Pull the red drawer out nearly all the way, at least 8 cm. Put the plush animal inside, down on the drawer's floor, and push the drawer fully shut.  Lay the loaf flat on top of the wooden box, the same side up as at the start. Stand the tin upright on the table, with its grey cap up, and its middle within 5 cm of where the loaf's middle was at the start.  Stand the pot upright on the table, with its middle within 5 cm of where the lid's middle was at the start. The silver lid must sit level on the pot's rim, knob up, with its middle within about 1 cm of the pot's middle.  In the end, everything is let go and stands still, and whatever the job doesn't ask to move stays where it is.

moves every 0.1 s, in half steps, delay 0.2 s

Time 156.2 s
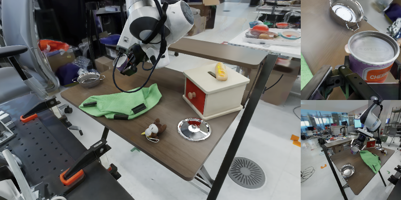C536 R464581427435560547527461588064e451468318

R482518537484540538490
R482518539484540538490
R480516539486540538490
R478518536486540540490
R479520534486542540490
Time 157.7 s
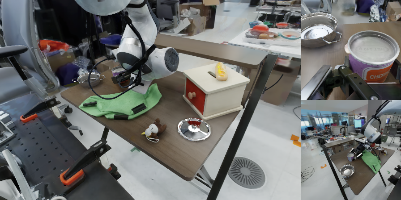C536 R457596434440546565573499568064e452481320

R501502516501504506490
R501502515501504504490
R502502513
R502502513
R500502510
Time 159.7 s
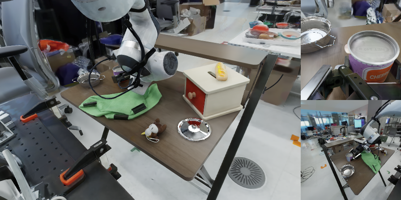C536 R457597437441543568575500566072e452484320

R504492503500498500507
R503488505
R499488504
R495490503
R494492501
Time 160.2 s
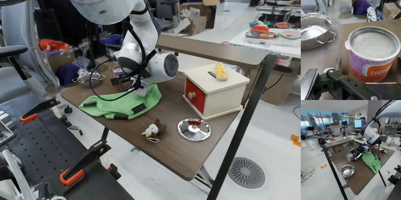C536 R458597436441543568575500566088e452485320

R496494501
R498496500
R498496498
R517484479
R530472461
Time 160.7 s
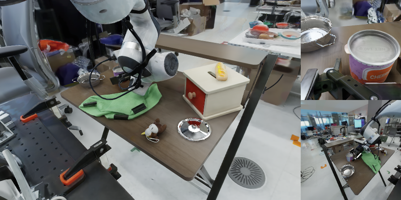C536 R457596437440543567575500566088e453484319

R547462442499498496500
R554454427497496493500
R538460432497496493500
R532466433495488483500
R528470432491480472500
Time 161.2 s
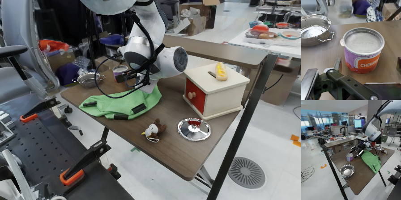C536 R467591431441545567574499567088e454479317

R526474432490474461494
R528472432488472457494
R528474434489470453494
R530478435488470451500
R532482435488470449495
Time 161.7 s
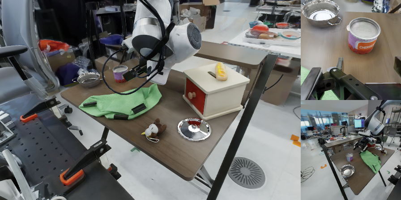C536 R475586421443560556564490577082e453468315

R534484433490470449500
R534486433490470449500
R534486431490470449500
R534486431490470449495
R534486431490470451495
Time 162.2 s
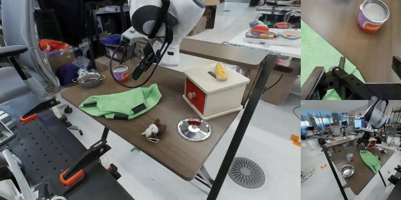C536 R483581411455579541545480587077e449455316

R536486432490468451494
R538488432490468451500
R538490432490468451500
R538490432489466453500
R538492432489466453495
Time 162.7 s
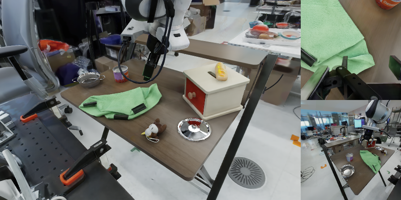C536 R494578401475593528523477595069e443445317

R540492435491466453495
R542494435491466453494
R542494433489466453500
R542496433489464453500
R542496435489464455500
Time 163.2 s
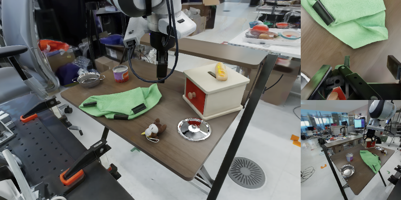C536 R505576390499598519500481598062e438439318

R539496441490466457495
R531498447491468463495
R523498456492472470500
R508500469494478478500
R505502475495480483500
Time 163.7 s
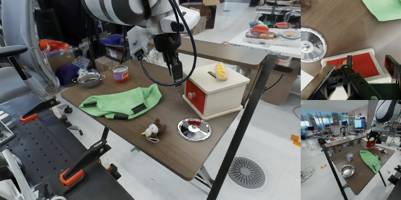C536 R516575381522597514481491598057e434437320

R502502478495482485500
R502502478495482485500
R502504480495482487500
R500506482497484487500
R500508482497484487500
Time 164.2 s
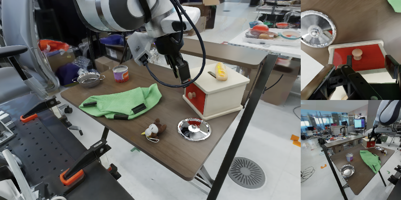C536 R520573377532594512474496596057e432436322

R500508482497484487500
R497510485496484491500
R494514491497486495500
R491514494498488498500
R491514496498490498500
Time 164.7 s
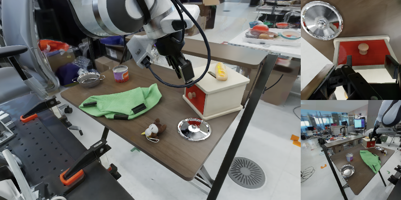C536 R521573375536592512471499596057e430436324

R491514496498490498500
R491514496498490498500
R491514496500492498500
R494512499
R498508500
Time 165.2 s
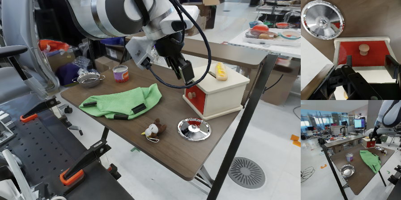C536 R521573374537592513467500595057e430436324

R500504502
hold
hold
hold
hold
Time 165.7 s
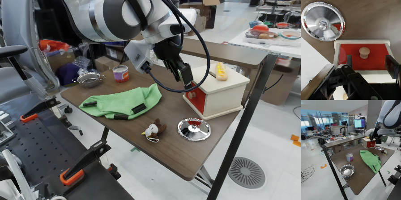C536 R520574374537592513466500594057e431437324

R509522506500500500490
R516540509500500500490
R522552511500502500493
R524546513
R526544513
R523538515
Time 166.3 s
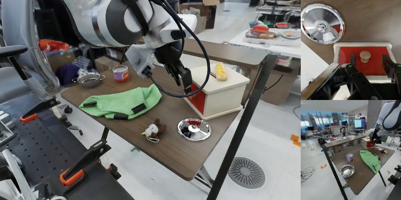C536 R521579374536592513466501594047e433440325

R523532515
R522528513
R520526512
R518524512
R516524511
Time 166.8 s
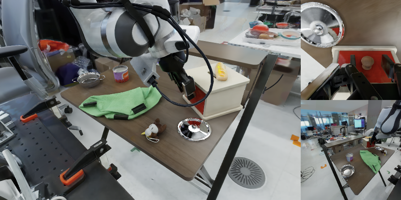C536 R523585375537592513466501594047e435446327

R516522511
R514518511
R512512511
R510508510
R509504508
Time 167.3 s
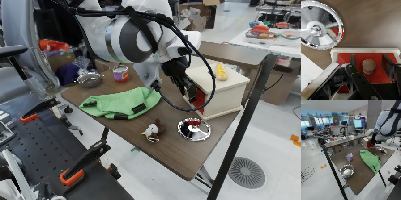C536 R525588375537592513466501594047e437448327

R507504507
R505504505
R503504505
hold
hold
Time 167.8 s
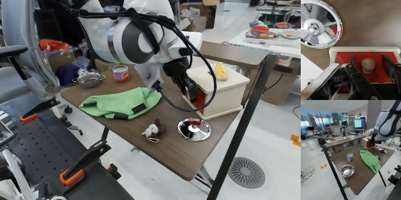C536 R526588376537592513466500594047e437450328

hold
hold
hold
R498498498500500500460
R498498498500500500460
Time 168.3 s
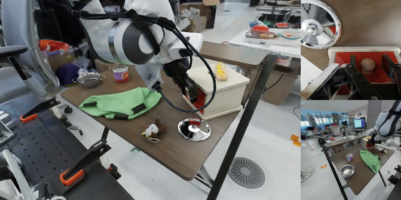C536 R526589377537592513467500594045e437450328

R498498498500500500460
R498498498500500500467
R498498498500498500477
R498498498500498500477
R498498498500498500477
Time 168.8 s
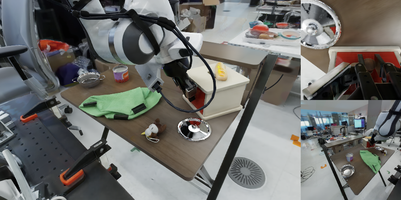C536 R526589377537592513467500594023e437450328

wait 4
R472498488
R447498481
R420498471
R407498467
R407498465
R428498473
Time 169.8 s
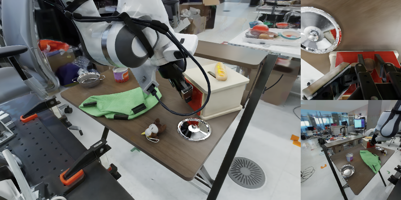C536 R518589374537591515465499594023e435447328

R438498475
R447498479
R451498480
R457498483
R460498484
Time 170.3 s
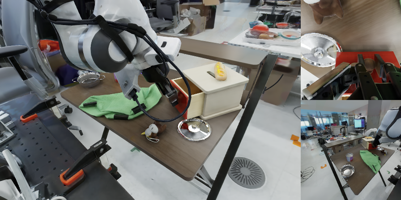C536 R510589371537592515465499594023e432444329

R464498487
R468498487
R468498487
R470498488
R476498489
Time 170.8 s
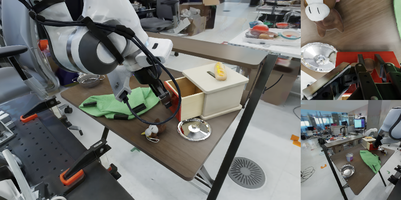C536 R506589370537592515465499594023e430442330

R481498492
R485498493
R489498494
R489498494
R491498494
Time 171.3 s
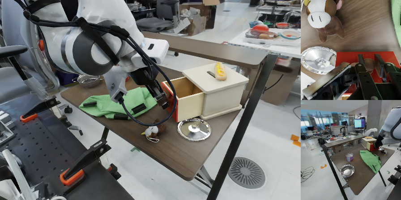C536 R504589369537592515465499594023e428442330

R491498494
R495498495
R499498496
R503498496
R505498497
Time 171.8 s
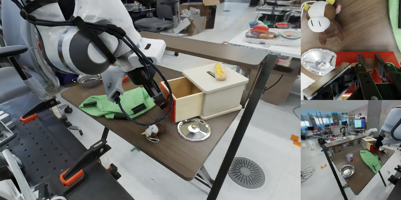C536 R502589369537592514466499594023e427441331

R505498497
R505498497
R505498497
R505498497
R504498499
R504498501
R504498503
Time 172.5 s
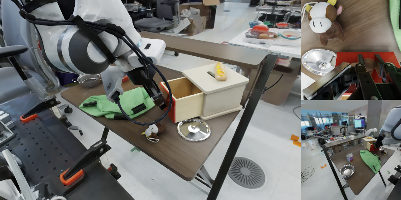C536 R502589368537592513466500594023e427441331

R504498503
R504498503
R504498503500500500519
R504498503500500500519
R504498503500500500519
R501500504500500500510
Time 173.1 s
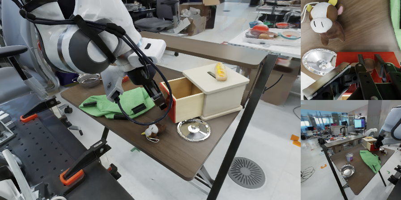C536 R502588368537592513466500594032e427441331

R499502506
R497504505
R497504504
R497504504
R497504504
R497504504
R497504504
R488482498500498500506
R481460492500498500506
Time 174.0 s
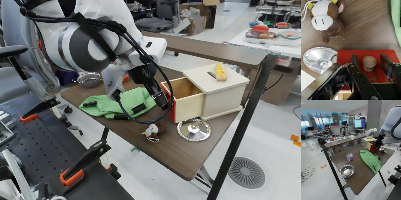C536 R503588368537592513467500594042e426440331

R470448465497488505511
R460440437494478509507
R461446431496478511505
R463454421495474513505
R465464423495472513505
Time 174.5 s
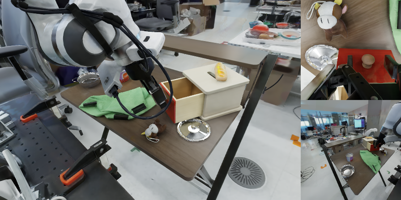C536 R499582363533593513459501591056e427434324

R464470427495472513500
R470476449498480510500
R472478458498482508505
R473482464497482505505
R472484468497484505500
